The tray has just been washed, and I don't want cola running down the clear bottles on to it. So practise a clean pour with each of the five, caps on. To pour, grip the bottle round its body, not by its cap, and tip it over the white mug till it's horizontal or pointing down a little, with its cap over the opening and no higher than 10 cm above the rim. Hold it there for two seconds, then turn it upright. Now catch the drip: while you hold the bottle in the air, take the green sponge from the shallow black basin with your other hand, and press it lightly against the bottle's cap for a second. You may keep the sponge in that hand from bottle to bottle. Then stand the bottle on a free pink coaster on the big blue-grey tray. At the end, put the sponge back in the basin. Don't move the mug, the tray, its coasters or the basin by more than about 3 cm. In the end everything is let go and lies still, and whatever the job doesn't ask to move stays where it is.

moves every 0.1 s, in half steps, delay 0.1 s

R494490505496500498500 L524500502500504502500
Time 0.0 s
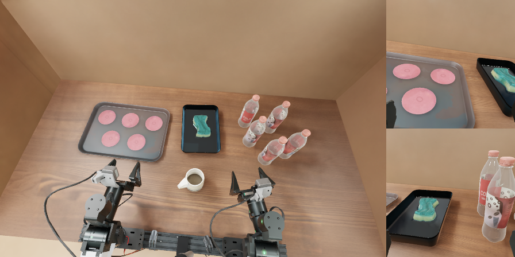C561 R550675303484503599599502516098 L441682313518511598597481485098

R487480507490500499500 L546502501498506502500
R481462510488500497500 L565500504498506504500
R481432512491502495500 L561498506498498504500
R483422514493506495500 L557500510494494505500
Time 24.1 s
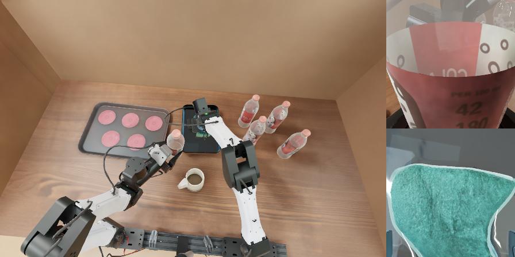C561 R514725375496592539599500510070 L487682329568512572572507431062

R500504496498500500460 L498512498487498489490
R500504496498500500471 L498512498492500497490
R500504496498500500471 L498514498
R500504498498500500471 L498512498
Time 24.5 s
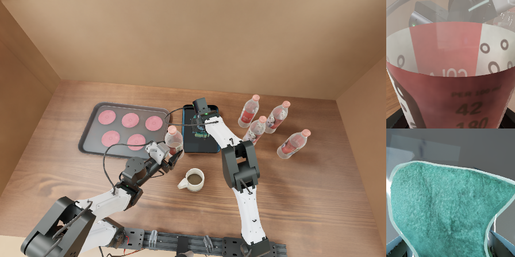C561 R514725375496592539599500511059 L487682329568512572573501432062

R500480498 L498512500
R500456498 L498512500
R500424500 L498512498
R497396506506498501490 L500512498
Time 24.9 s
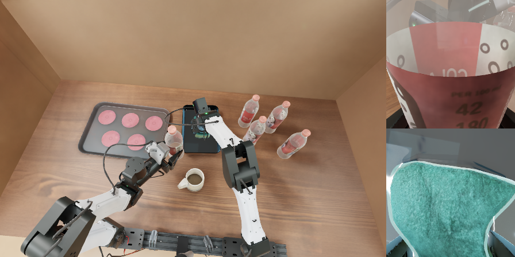C561 R515725372497594534599499511059 L487682329568512572573500432062

R492370517515498505490 L500510498
R489370527521498506490 L500510498
R485350530527496509490 L502506498
R483358534529496509490 L502506496
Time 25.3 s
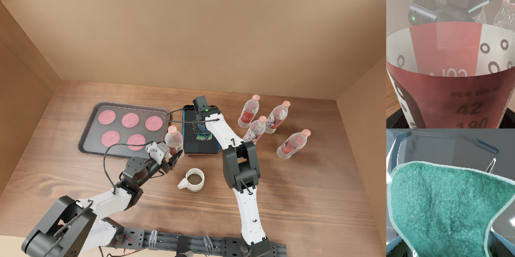C561 R516721368500596527599497511059 L487683329568513572573500432062

R483340526531494509490 L500502498
R483356530529494509490 L500502498
R484346522529494509490
R484360524529494509490
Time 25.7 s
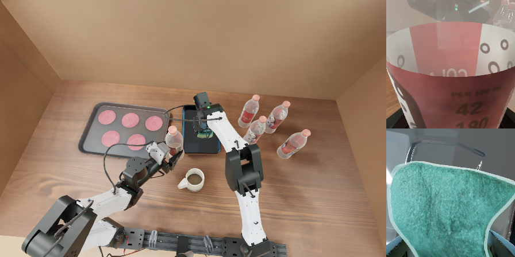C561 R516712367499596529599498512059 L487683329568513572573500431062

R483350510529492509490
R482338498531488511490
R482354500529488509490
R481358488527486509490
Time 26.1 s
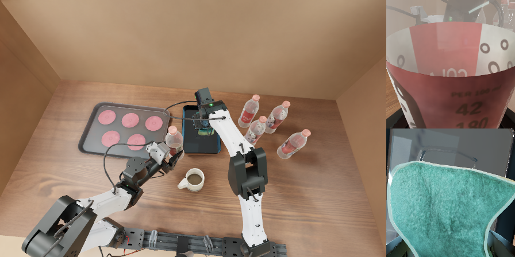C561 R516700366496593535599499515059 L487683329568513572573500431062

R482392486521488506490
R481396470519484506490
R478386458521482508490
R475370448525478510490
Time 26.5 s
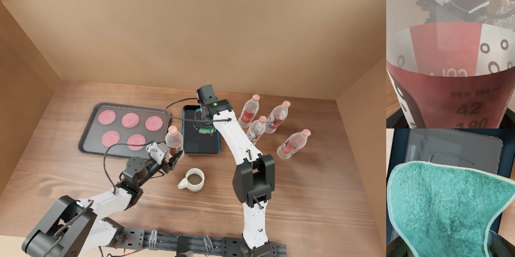C561 R516693362493593537598499520059 L487683329568513572573500431062

R474374462525482510490
R476378460527480509490
R477390450525478508490
R478390440525476508490
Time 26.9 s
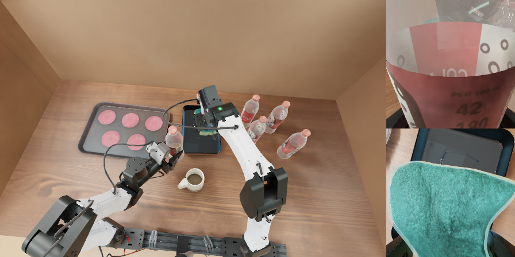C561 R515682354489590541596500527059 L487683329568514572573500431062

R476394458525480510490
R477390456525480512490
R479392448525478512490
R477390436525476512490
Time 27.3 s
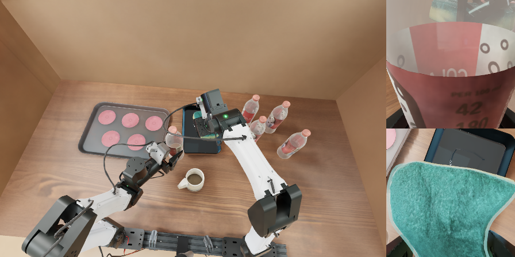C561 R514673346483588545594501535059 L487683329568514572573500431062

R477400450523480510490
R477398448523478510490
R478404442521478510490
R477398430521476510490
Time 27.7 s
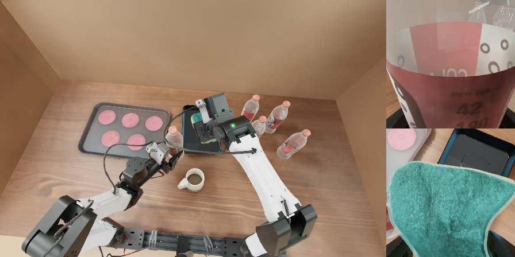C561 R512664338477585548590501543059 L487683329568514572573500431062

R478406444521480512490
R471404447521478512490
R464408441517478510490
R462410442517476510490
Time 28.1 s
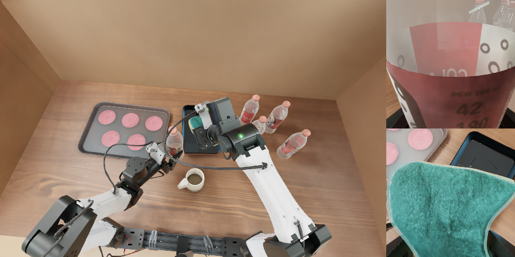C561 R510657329471583547586502551059 L487683329568514572573500431062

R449394453519478512490
R438382462521480512490
R420392482519484510490
R416422502513490505490
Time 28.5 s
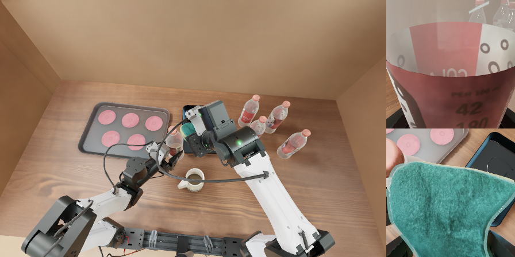C561 R501647322464582545579502561059 L487683329568514572573500431062

R439456512506498503490
R450468519504502502490
R456458519506504503490
R455454517511502505490 L500496502
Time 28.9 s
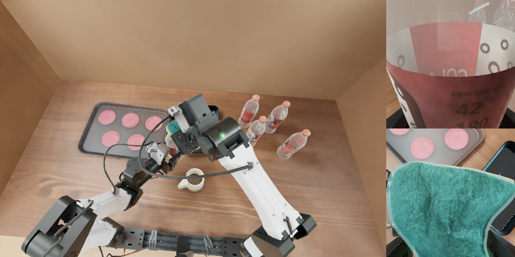C561 R492648324465585540578502563059 L487684329568514572573500431062

R469470511511504505490 L500496502
R484478506511504507490
R488482503511502507490
R492490499509502505490
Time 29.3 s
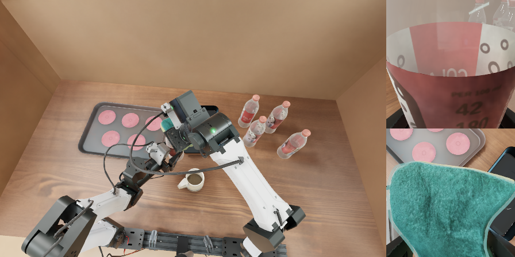C561 R488648326465584541578502563059 L487684329568515572573500432062

R495490494509502505490 L502494502
R497492492507502505490 L504490502
R497492492504502504490 L504490502
R497498492 L504490502
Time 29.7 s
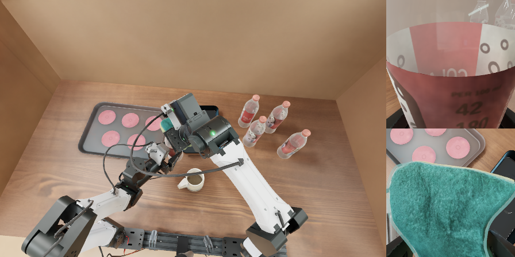C561 R488649326464583543578502562059 L486685329567516572573499432062

R497504492 L504490502
R497502492 L504490502
R497500492 L504488502
R497500492 L502488502
